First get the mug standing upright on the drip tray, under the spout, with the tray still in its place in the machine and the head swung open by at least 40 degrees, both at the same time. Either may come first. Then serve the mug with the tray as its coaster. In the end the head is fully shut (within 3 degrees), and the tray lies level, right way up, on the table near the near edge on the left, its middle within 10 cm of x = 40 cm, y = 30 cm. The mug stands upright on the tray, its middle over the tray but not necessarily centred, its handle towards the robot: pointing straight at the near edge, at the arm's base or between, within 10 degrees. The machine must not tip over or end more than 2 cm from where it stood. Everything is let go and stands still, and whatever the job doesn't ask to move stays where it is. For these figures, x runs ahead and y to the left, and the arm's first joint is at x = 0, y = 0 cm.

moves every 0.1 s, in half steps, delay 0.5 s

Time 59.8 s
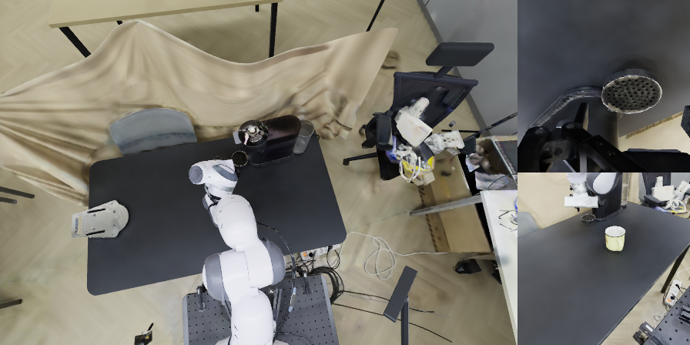C572 R468789355528587541420497560089e492671238

R491542502488508499500
R492538498488506497500
R492536492488504497500
R491534487490504497500
R491534485488504497500
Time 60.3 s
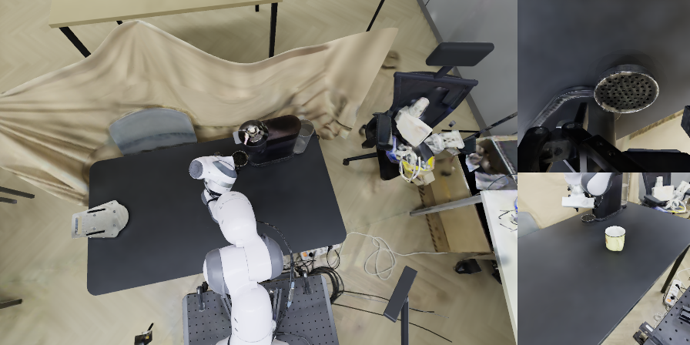C572 R468791360529587540423496563089e492676241

R492534483488504497500
R491530487490502497500
R494520492
R499510498
hold
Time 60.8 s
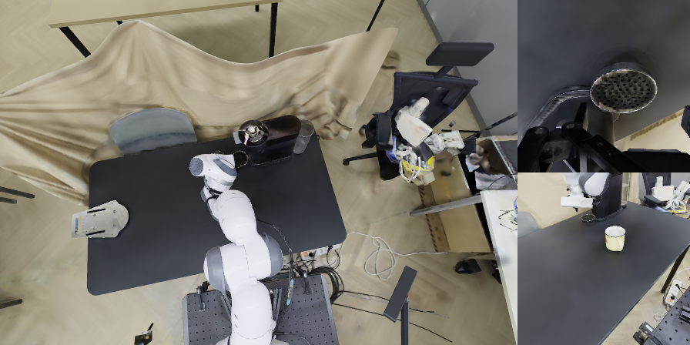C572 R468793362529587539424497565089e491679243

R504496501
R502494501
R502496499
R501498496
R501498496
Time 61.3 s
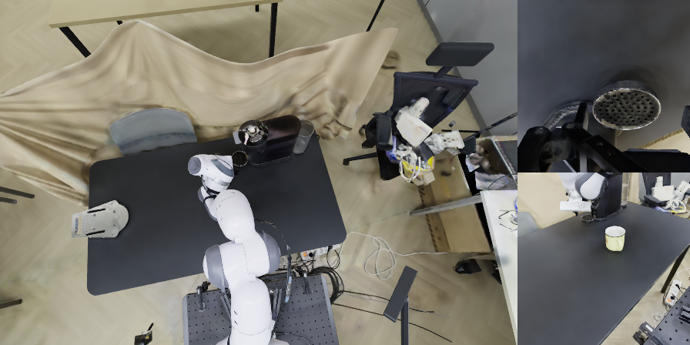C572 R467797360531589535425500566089e490681244

R501498496
R501498496
R501498496
R501498496
R504514499
R507530504
R510552509
R513568514
R511570521
R510560532
R508548539508498500500
R507536543508496500500
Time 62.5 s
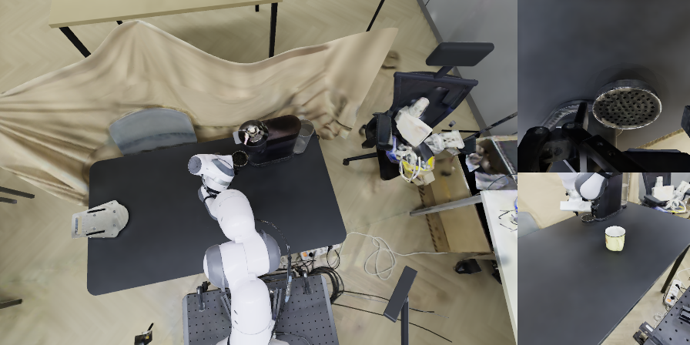C572 R467798360531589534425501566089e490682244

R506528541508496500500
R501520537508496500500
R501516535506496500500
R503512536506494500500
R507510537506494500500
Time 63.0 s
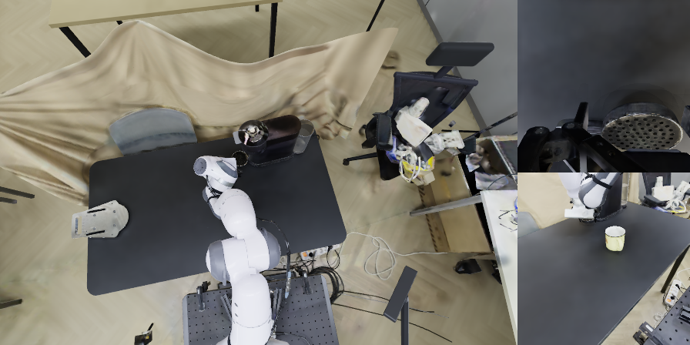C572 R471808360531590532426502567089e491688247

R509510536506496500500
R508510531506498500500
R508510525
R507510522
R507510520
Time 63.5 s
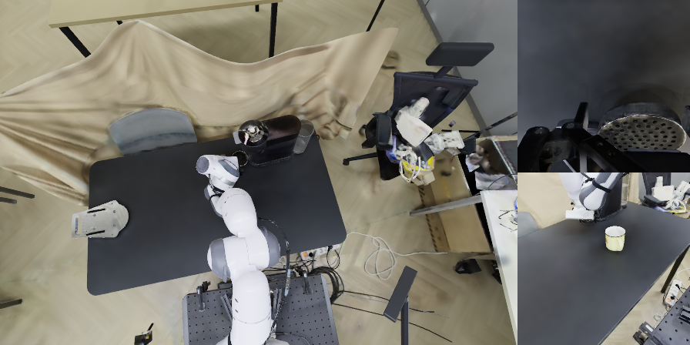C572 R472810363531589532426502567089e491692248

R508508519
R506508518
R506508516
R505506512
R504504507
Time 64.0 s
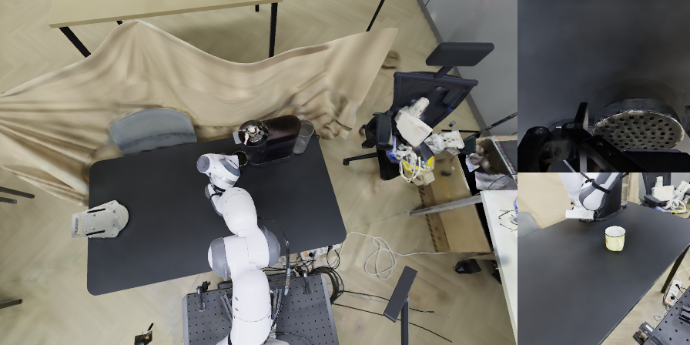C572 R472810365531589533425501566089e491693248

hold
hold
hold
hold
R499498498500500500460
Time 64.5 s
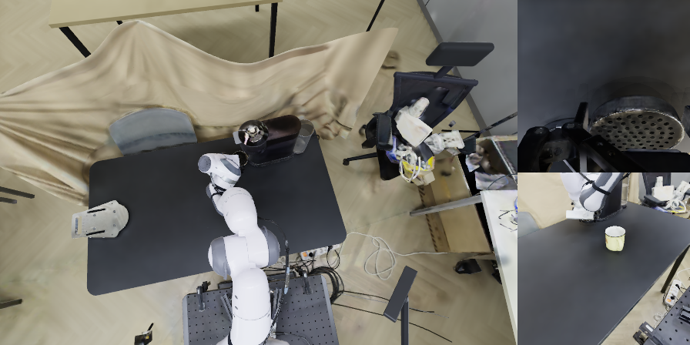C572 R473811367530589535425500566089e491695249

R499498498500500500460
R501498496498500499460
R501500496498500499460
R501500496498500499460
hold
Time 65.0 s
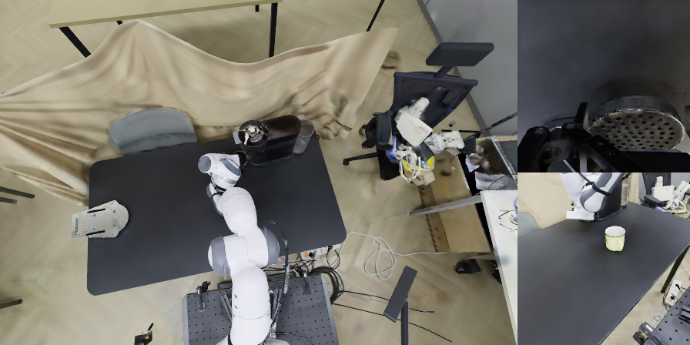C572 R473811368531588536425500566087e490696249

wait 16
R501492496
R501484496
R501476496
R501468496
R501460496
R501452496
R501444496
R501436496
R501436496
R501438496
R501438496
R501438496
R501438496
R501440496
R501440496
R502448494
R495480486
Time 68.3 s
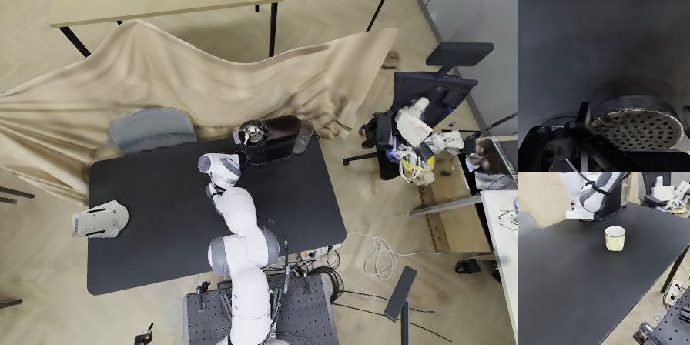C572 R473811368531588535425500566087e491694249

R492516483
R493534488
R497532497
R496522509
R496510515
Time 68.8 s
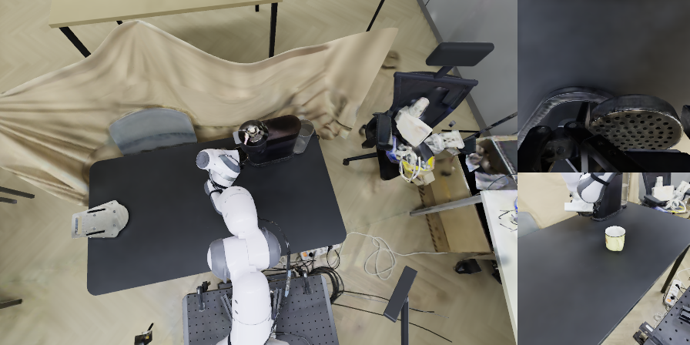C572 R474800369532588536424500565087e491690247

R495504519505502503490
R494500521505502503490
R495500517
R497500512
R497502505
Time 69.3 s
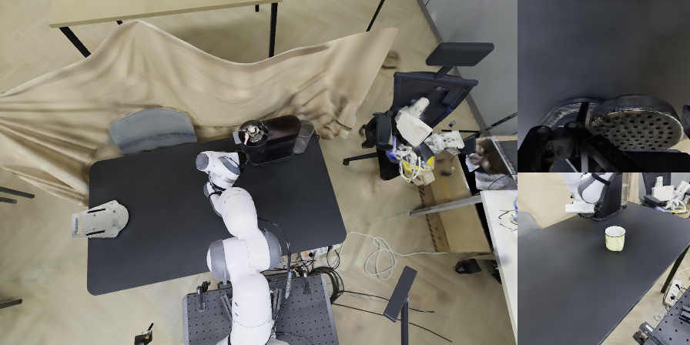C572 R474803365532589533424503565087e491688247

hold
hold
hold
hold
hold
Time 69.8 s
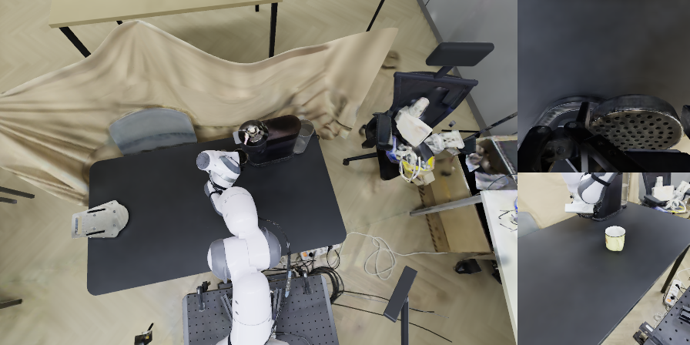C572 R473803367531589535425500566087e491690247

hold
hold
hold
hold
R488496489
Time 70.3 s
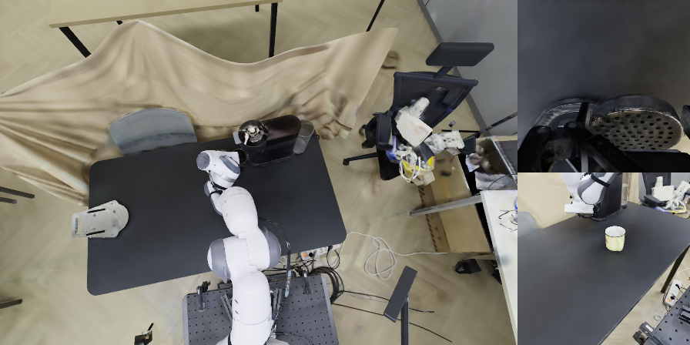C572 R473803367531589535425500566087e491690248

R475492477
R453488459
R440486439501498498490
R447482434
R449476425499494496490
R457474420499494496490
R457474412501492496490
R473476429501494496490
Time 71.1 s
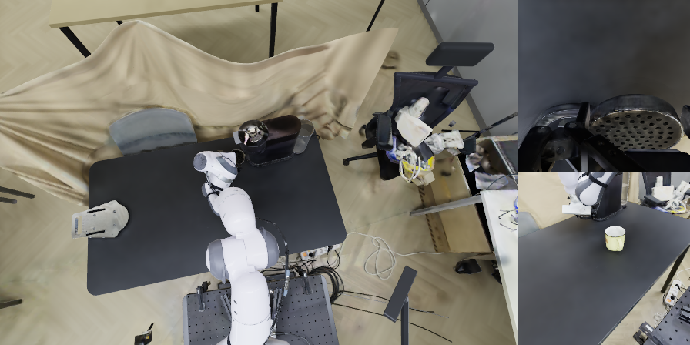C572 R466804365529589535425499566087e489689247

R475478423501492496490
R474478419501488496490
R466480408501486496490
R477482424501490496490
R478480420501488496490
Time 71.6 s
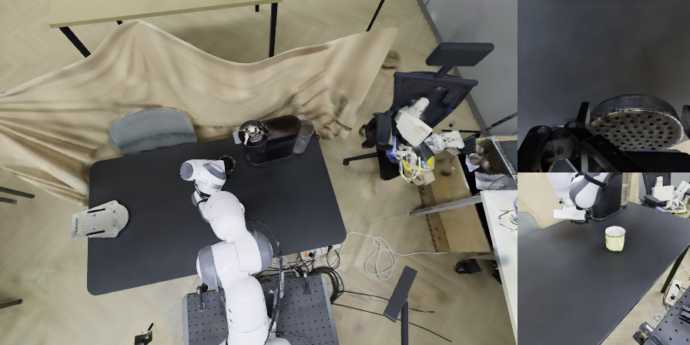C572 R454802354529589535423499564087e484682244

R479480416503486497490
R475482405502482499490
R485482422502486499490
R485482415502484499490
R484480413503484497490
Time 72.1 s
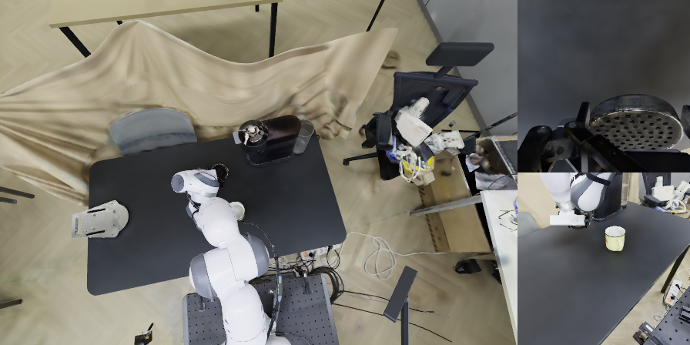C572 R447802344527589536420500560087e482676240

R478482401503480497490
R488482420503486497490
R486482418502484499490
R485480415502484499490
R479482406502480499490
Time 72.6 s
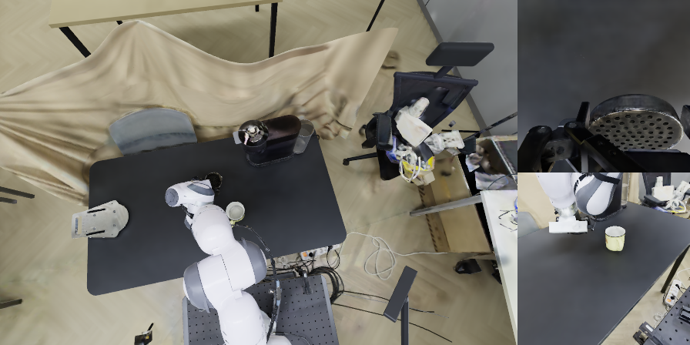C572 R440801332524589539416500553087e480669235

R489482425502484499490
R486480420502484499490
R482480417502484499490
R477480407502480499490
R485482424502484499490
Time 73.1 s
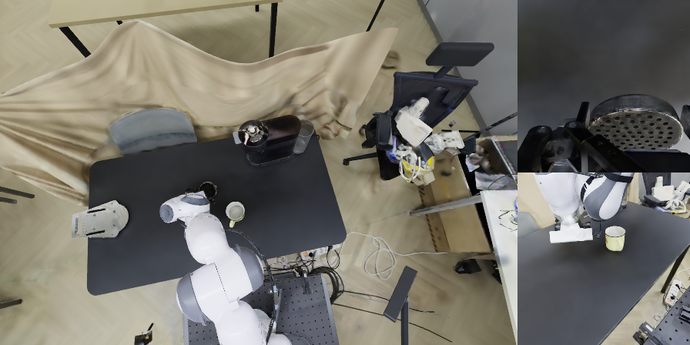C572 R433802317520589541410500544087e478663230

R483480421502484499490
R480480418502482499490
R474482409502480501490
R482482425502484501490
R481480423502484499490
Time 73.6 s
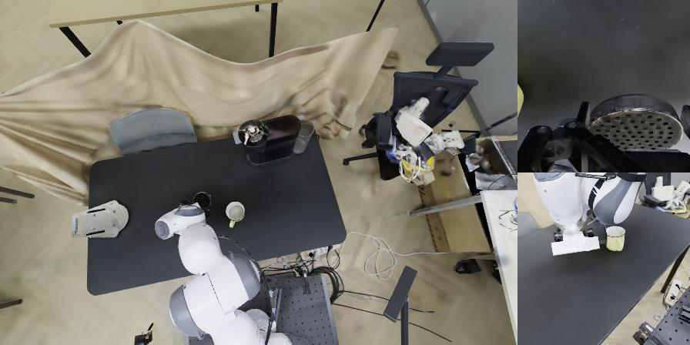C572 R428802305517589543407500537087e476659225

R480480418502482499490
R474482409504480501490
R482482427504484501490
R482486425504484501490
R481492423502484501490
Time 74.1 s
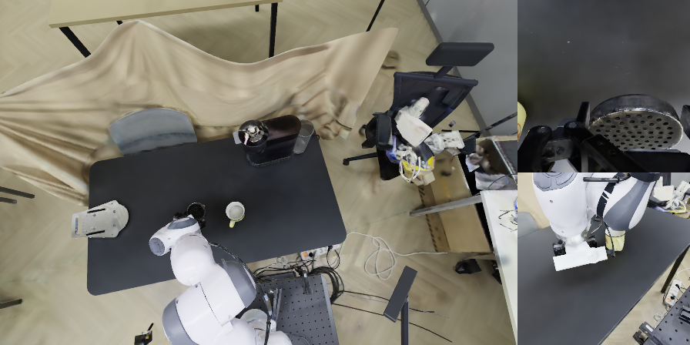C572 R422801292513589544404500528087e474656220

R478496420502482501490
R481514429502484501490
R488524445502488499490
R496532462502490499490
R498530475502492499490
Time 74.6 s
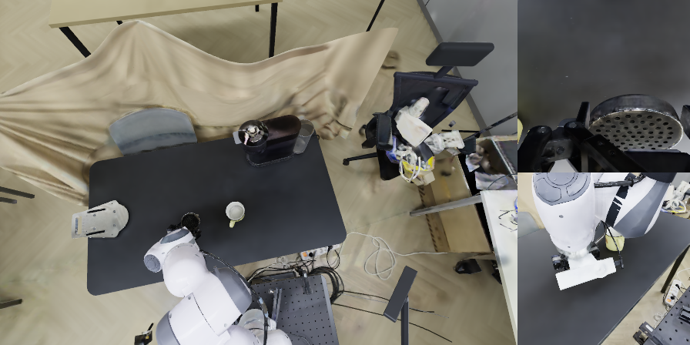C572 R416802278509589545402500519087e471653216

R503532488
R505530495
R504528501
R500526506
R498520508
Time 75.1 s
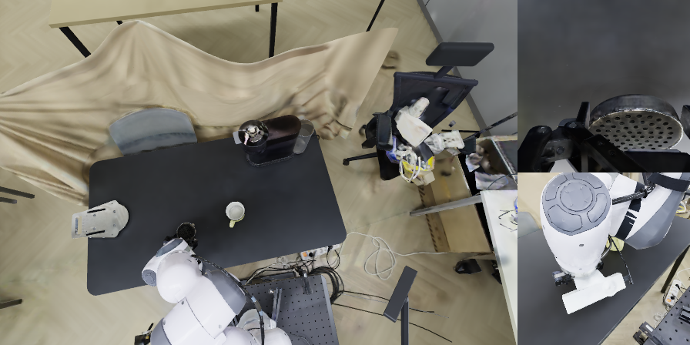C572 R412805268505589545401500512087e469654215

R498520508
R498520508
R498520506
R498514506
R498510506
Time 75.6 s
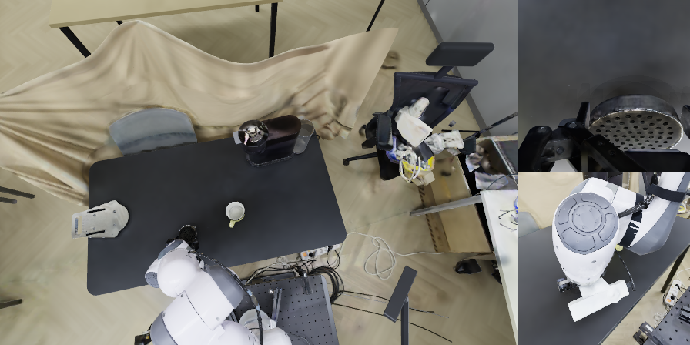C572 R413811266505589545401500511087e467656218

R498504508
R500502508
R500500506
R500500506
R501500504
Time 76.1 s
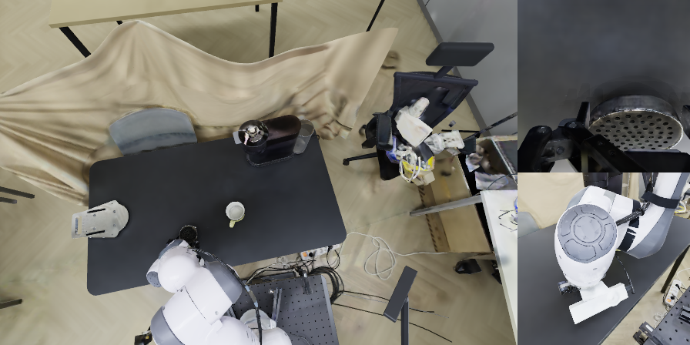C572 R413814266505589545401500512087e466658219

hold
hold
hold
hold
R500500500500500500514
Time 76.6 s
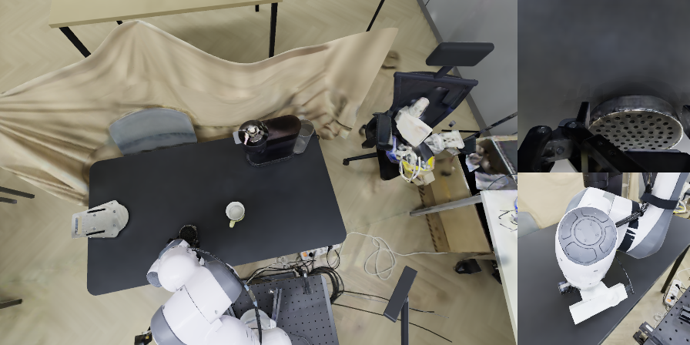C572 R413814266505589546401500511087e466659220

hold
hold
hold
hold
hold
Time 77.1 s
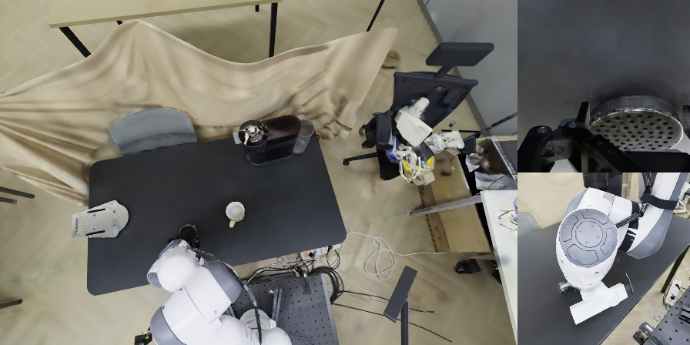C572 R413814267505588547401500510087e466659220

hold
hold
hold
hold
R500492484
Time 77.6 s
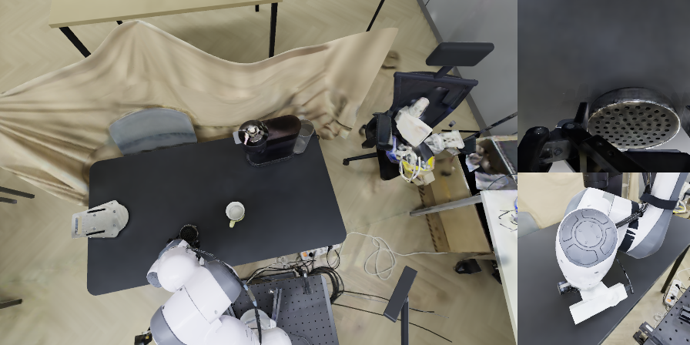C572 R413814267505588547401500510089e466658219

R498482468
R508446469494502498500
R521410475488504497500
R546374500483506495460
R565350521476504496460
R582366536476504496460
R589392540478502496464
R588418533480500497474
R560450514484498500484
R558462517485498500493
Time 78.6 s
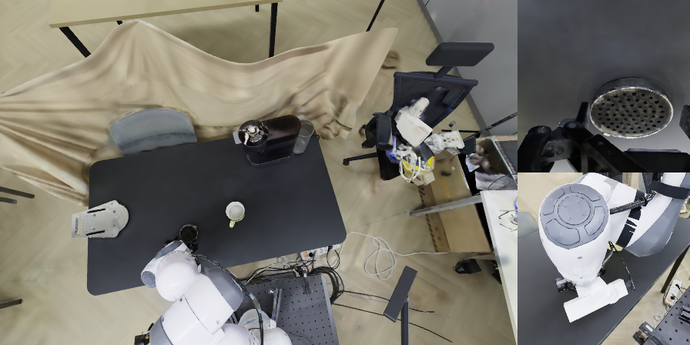C572 R413806265508591541401503514082e469654215

R560468524485498500500
R569468537484498500500
R558472530487498501500
R561470535487498501500
R560468539488500499500
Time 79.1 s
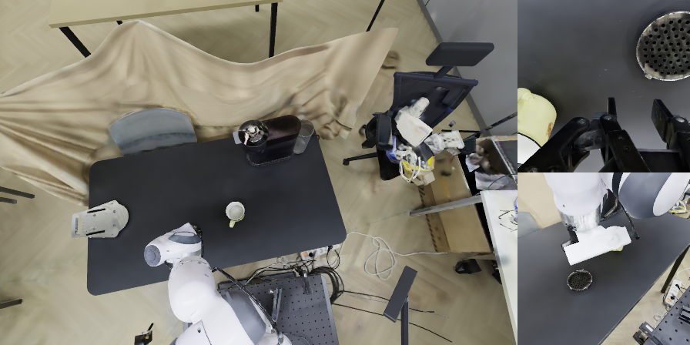C572 R427789275513594530402508518040e480644205

R568464547484500498500
R554468539488500497500
R553468541488500499500
R550470538488500499500
R551472536486500498500
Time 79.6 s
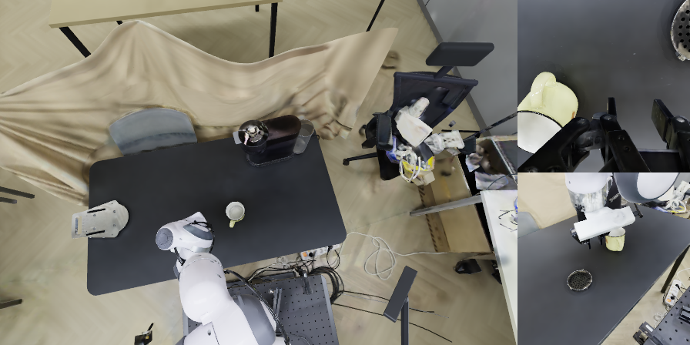C572 R438787281514596522402510518041e484643204

R547474535488500499500
R532480527490498499500
R524484521489498501500
R518488517489498501500
R516490517491498502500
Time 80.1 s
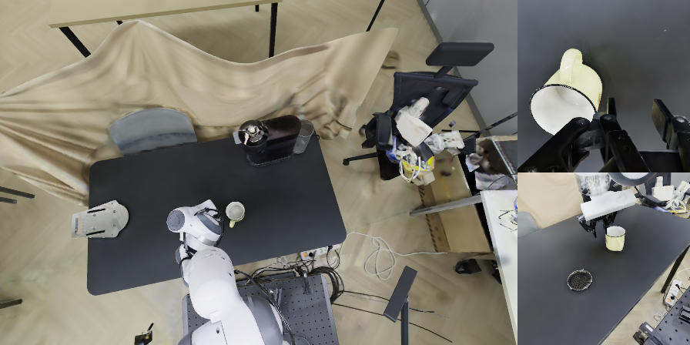C572 R449783289516597516403513520041e488643205

R516490517491498502500
R515492514491498502500
R515492514491498502500
R512492516493498504500
R511494513493498504500
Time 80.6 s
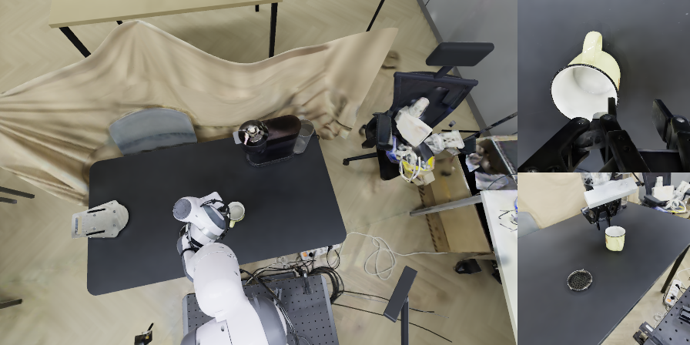C572 R456780294518598512403516520041e489643205

R508496510493498504500
R504496507493498502500
R501496504495498503500
R499496504495498503500
R499496502495498503500
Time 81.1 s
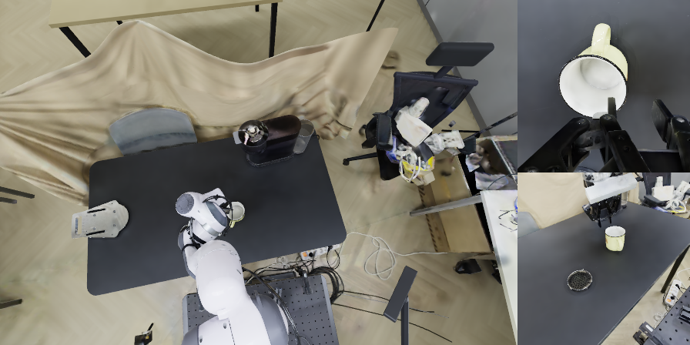C572 R459779296519598510403517520041e490643206

R499496502495498503500
R499496502
hold
hold
hold
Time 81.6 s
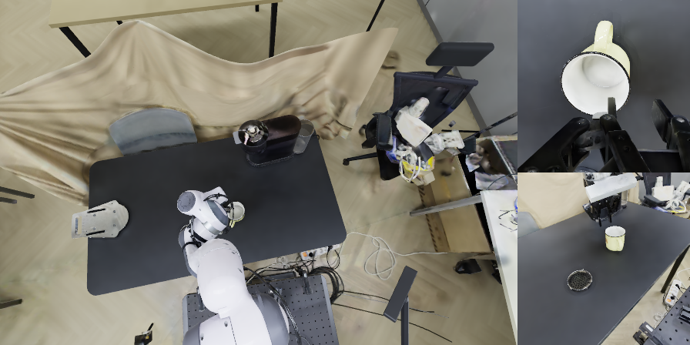C572 R459779297519598509403517520041e490643207

hold
hold
hold
R502514501
R505528503
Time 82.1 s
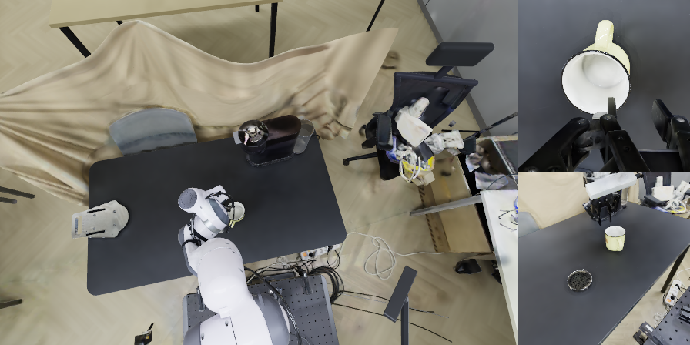C572 R460778297518598507403516519041e491643207

R509554506
R513570512
R511562515
R510562517506502502500
R506554518508502502500
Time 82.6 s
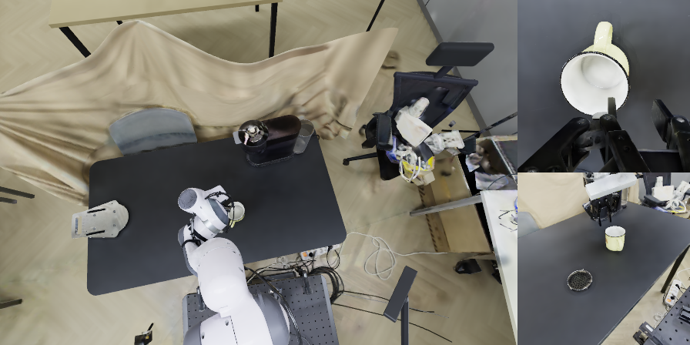C572 R459779297518598507403516519041e491644208

R504548518508502500500
R502542515508502500500
R498530514509502498500
R498526514509502498500
R498522514509500498500
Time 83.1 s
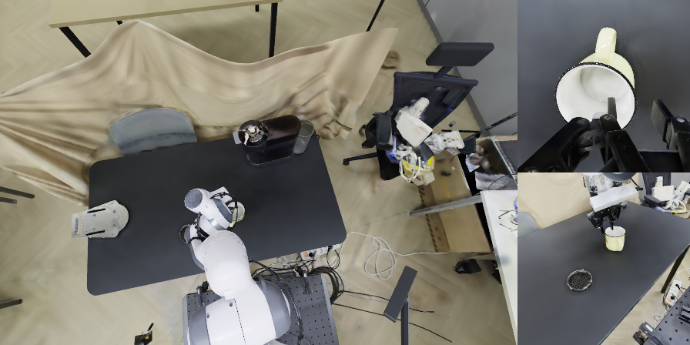C572 R462789296517598504403516518041e492647214

R499522512508500500500
R499524512508500500500
R501524513508502500500
R499524512508502500500
R497518512508502500500
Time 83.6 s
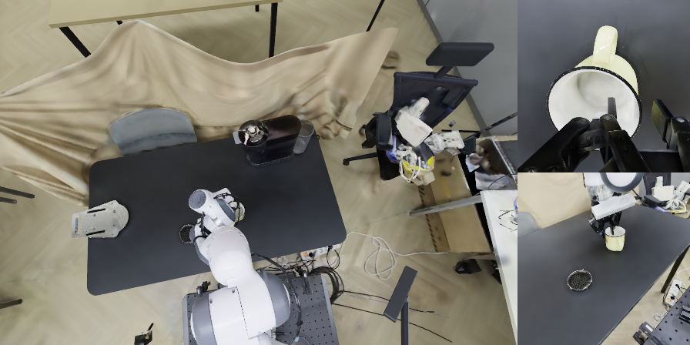C572 R463795297517598504403516518041e492650219

R497512510508500500500
R497506510509500498500
R497504510509500498500
R497502510509502498500
R498504508508502500500
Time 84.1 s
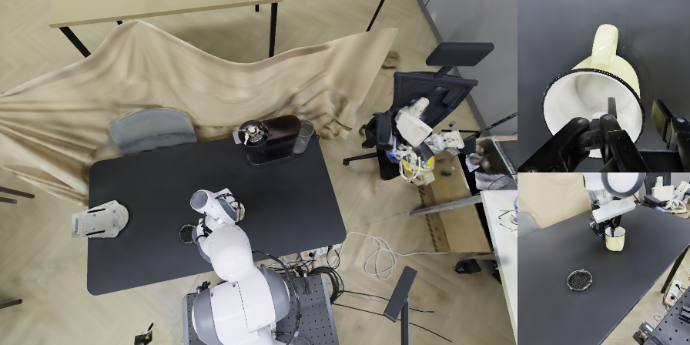C572 R463799297517599504403516518041e492652221

R497504505506502500500
hold
hold
hold
hold
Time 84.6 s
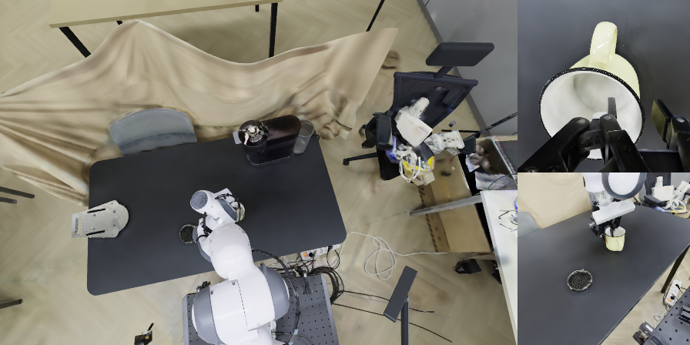C572 R463799298517598506403516519041e492653221

R503498497
R503498497
R501498496
R501498496
hold
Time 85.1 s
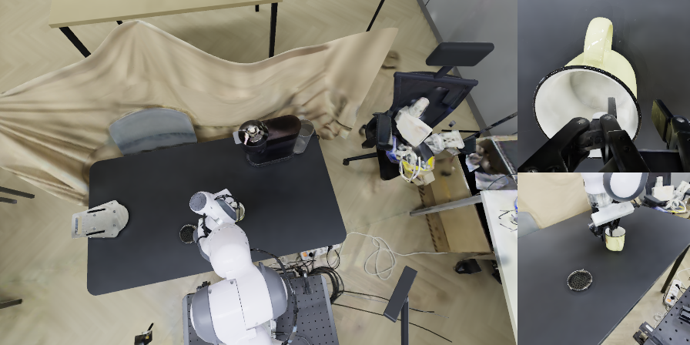C572 R463800299517598507403516519041e491653222

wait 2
R502496501500498500460
R502496501500498500460
R502496501500498500462
R502496499500498500473
R502496499500500500483
R502496499500498500492
R502496499500498500492
R502496499500498500492
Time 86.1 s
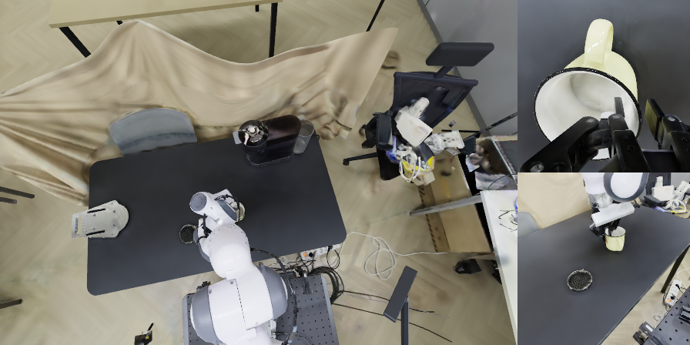C572 R463800299517598507403516519023e491653222

hold
hold
hold
R498496501
R497486503
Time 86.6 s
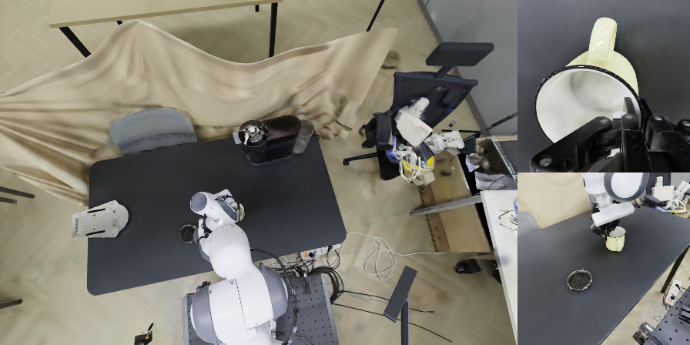C572 R463800299517598507403515519009e491653222

R497474503
R499456502
R500442500
R502438494
R503438490497504497492
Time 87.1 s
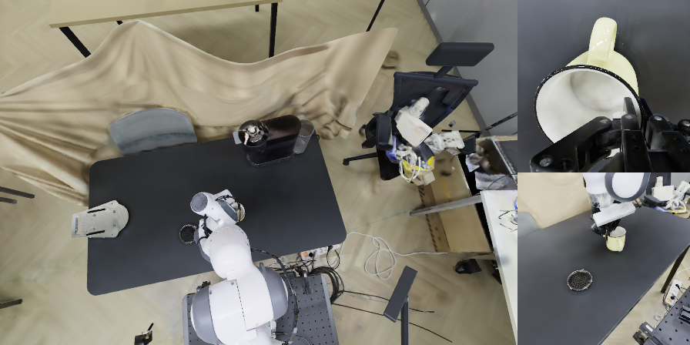C572 R463800298517598507403515519009e491652221

R503456488495504497492
R501474488494504498492
R501490490494504498492
R501498490494504500492
R500500492494504500492
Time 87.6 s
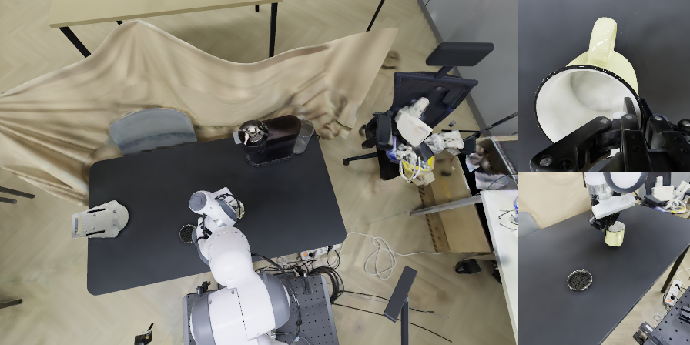C572 R463793300516598510403514518009e492650217

R500498494494504500492
R497498497
R498496501
R497496503
R498496506
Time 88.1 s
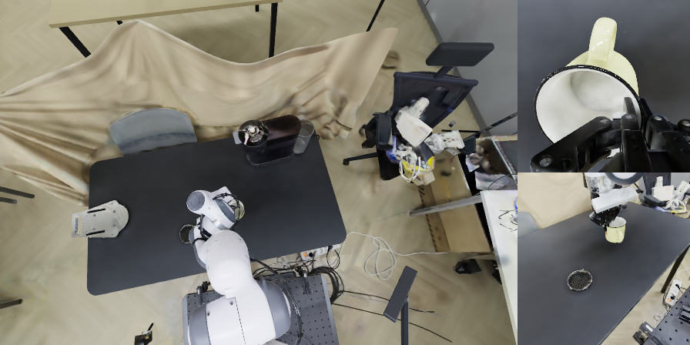C572 R463789299517598509403515518009e492647214

R498498506
R499500504
hold
hold
hold
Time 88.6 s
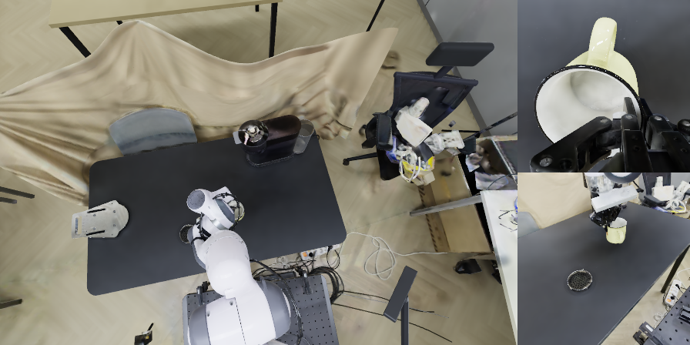C572 R463788298517598507403515519009e492647214

R484502492500494500492
R469502484500490500492
R444504469500482500492
R429504457501476498492
R435504456502476499492
R434504454502474499492
R436500454504472499492
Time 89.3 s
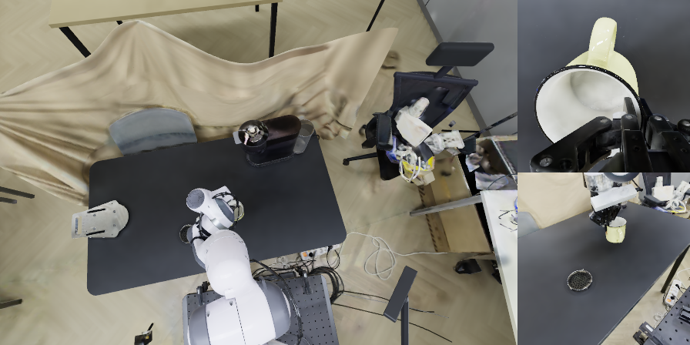C572 R462788298517598507403515518009e491647214

R437498457504472499492
R431498455506472500492
R427498454506470500492
R431498457506470500492
R429498457506470502492
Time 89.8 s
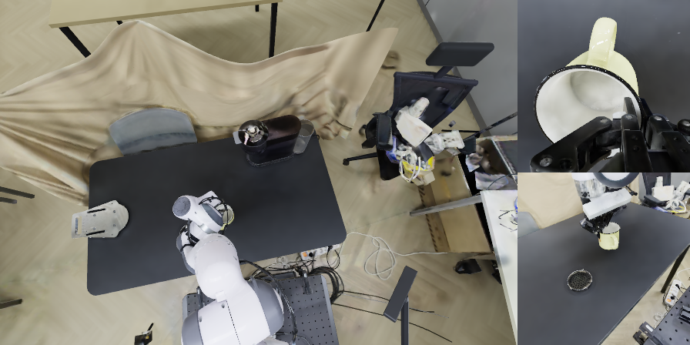C572 R449789292516599507401515505009e488647213

R427498456506468502492
R430500459506470502492
R426500458506470502492
R422502457506470502492
R426504458506470502492
